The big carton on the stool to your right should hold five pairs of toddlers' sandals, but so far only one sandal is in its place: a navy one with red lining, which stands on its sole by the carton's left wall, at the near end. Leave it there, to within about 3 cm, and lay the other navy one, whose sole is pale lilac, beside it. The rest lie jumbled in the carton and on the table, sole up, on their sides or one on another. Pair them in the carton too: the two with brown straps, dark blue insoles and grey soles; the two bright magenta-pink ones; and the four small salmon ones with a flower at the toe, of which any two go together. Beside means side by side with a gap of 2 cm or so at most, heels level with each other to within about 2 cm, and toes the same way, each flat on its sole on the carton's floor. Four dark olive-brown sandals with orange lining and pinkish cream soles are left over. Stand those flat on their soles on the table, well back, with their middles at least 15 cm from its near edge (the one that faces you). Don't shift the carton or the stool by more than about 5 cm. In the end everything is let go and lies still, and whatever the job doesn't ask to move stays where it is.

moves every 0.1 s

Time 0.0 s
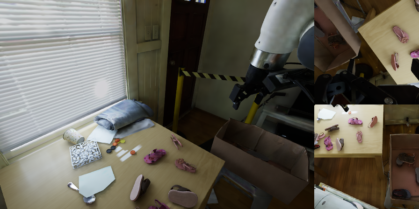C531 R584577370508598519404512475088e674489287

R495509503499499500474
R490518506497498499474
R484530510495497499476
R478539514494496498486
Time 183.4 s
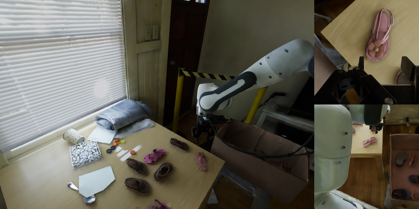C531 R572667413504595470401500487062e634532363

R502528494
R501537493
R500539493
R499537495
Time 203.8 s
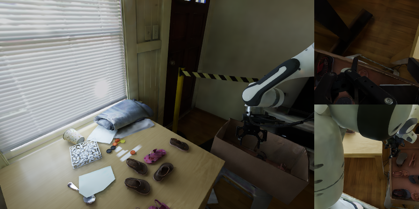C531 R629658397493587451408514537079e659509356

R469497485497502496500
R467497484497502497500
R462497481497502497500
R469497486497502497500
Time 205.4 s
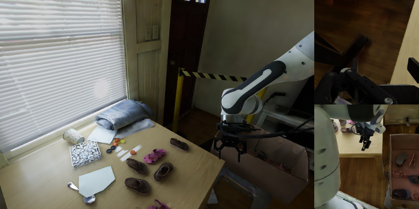C531 R591656372496581442408520535079e645511352

R461506490496502496500
R459505488496502496500
R454505486495502496500
R462506490496502497500
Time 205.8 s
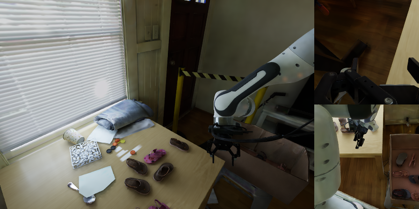C531 R581656366497580440409522534079e641513352

R461506489496502497500
R459507488496502496500
R454506485495502496500
R461507489496502496500
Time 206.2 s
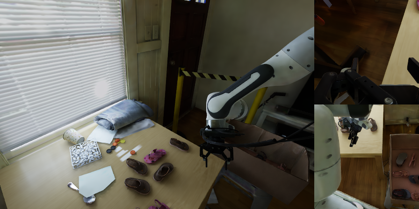C531 R571656360498578437409524533079e637516352

R460507488496502496500
R458508487496503496500
R454507485495503496500
R461507489496502496500
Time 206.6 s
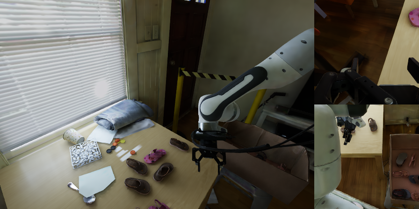C531 R561655354498576435409526532079e633519352

R460508488495502496500
R458509486495502496500
R453509484495502496500
R461509488496502496500
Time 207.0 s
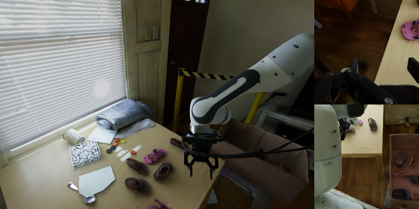C531 R551655348499573432409528531079e628524352

R459510487496502496500
R458510486496502496500
R453510484496502496500
R461510488496502496500
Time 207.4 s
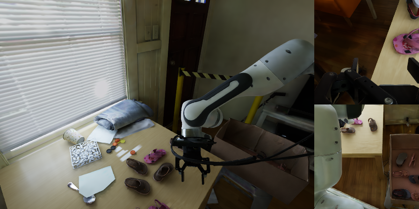C531 R541655342500571430409529530079e623529352

R460511487496502496500
R458512486496503496500
R454512484496503496500
R462512488497502496500
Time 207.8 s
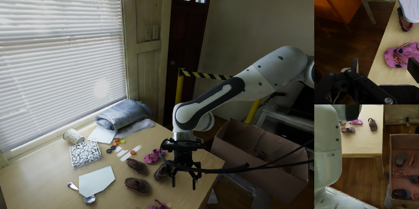C531 R530656336500569428409530529079e619534351

R461513486497502495500
R459514485496502495500
R454514483496502495500
R462515488497502495500
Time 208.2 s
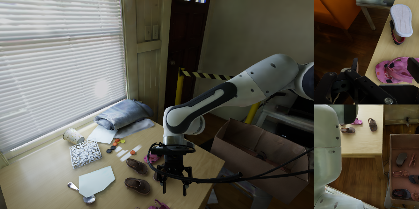C531 R520656330501567425409532528079e613541349

R461516487497502495500
R463516488497502495500
R463516489497502495500
R470516492498502496500
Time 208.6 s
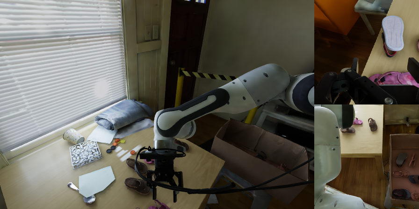C531 R511656325501564423409533526079e608550347

R474517494498502496500
R478517496499502495500
R481516497499502495500
R483516498500502495500
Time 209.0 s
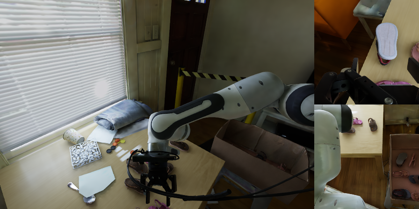C531 R505657322501562422409534526079e606556345

R486516499500502495500
R489516501500502495500
R491516501501502495500
R491516501501502495500
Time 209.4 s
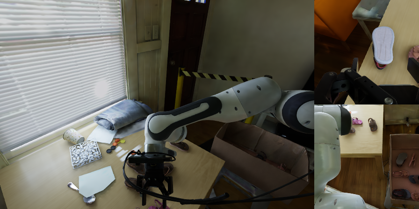C531 R502657320501561421410534525079e604560343

R491516500501502495500
R493515500501502495500
R496516502501501495500
R498516503501501495500
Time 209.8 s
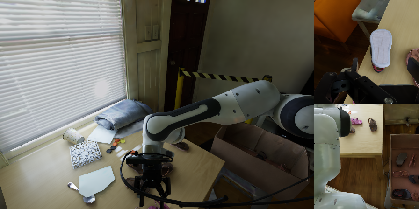C531 R500657319501561421410534525079e603563342

R500516504502501495500
R500516505502502495500
R501515504502502495500
R501514505502501496500
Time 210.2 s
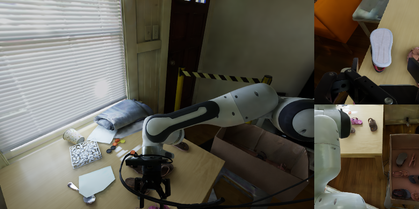C531 R500659319502560420411537526079e603566342

R499509506503501497500
R498503506
R497498506
R498496504
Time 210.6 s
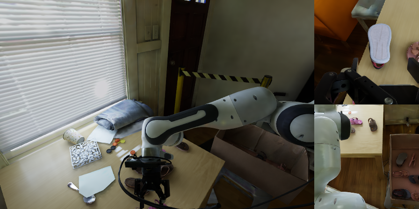C531 R500661320502562421412538527079e602568341

R500497502
hold
R503500499
R503500499
R502500499
R502500499
R502500499
R502500499
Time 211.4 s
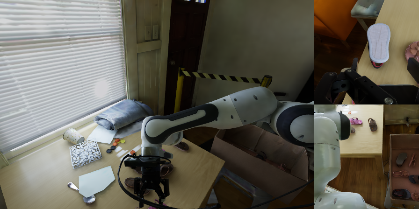C531 R499661320503562422412538528079e602568341

hold
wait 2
R500498501
R500498501
R500498501
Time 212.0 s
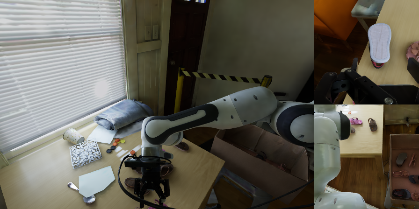C531 R500661320503562422412539527079e602568341

hold
hold
hold
hold
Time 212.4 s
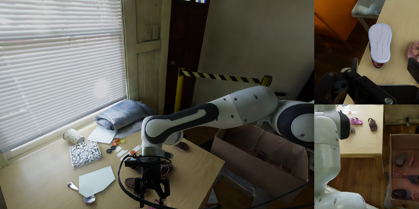C531 R500661320503562422412539527079e602567341

hold
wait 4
R499509493499500502500
R500518487498500502500
R501528479497501503500
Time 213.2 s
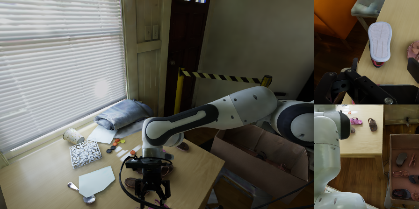C531 R501663319503563422411537527079e602568341

R501535474496502503500
R499534473496502503500
R497530474496502502500
R495525477496502502500
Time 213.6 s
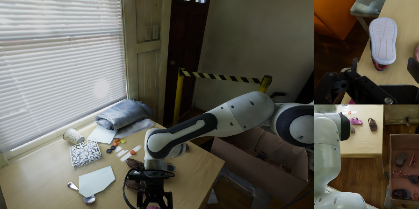C531 R503673313502561421411536526079e602569341

R492521479497502502500
R491515484497502501500
R491514485497502501500
R491512487498502501500
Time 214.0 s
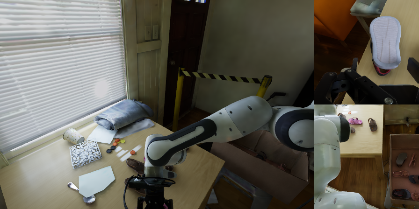C531 R503677309502561421411537526079e601572339

R490512488498502501500
R490512488498502502500
R490510490498502502500
R490509490497502501500
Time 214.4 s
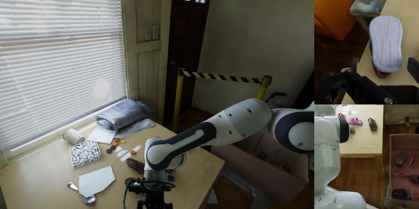C531 R503679307502561421411536526079e601573339

R490509490497502501500
R490510490497502501500
R489509491498502501500
R488508493498503502500
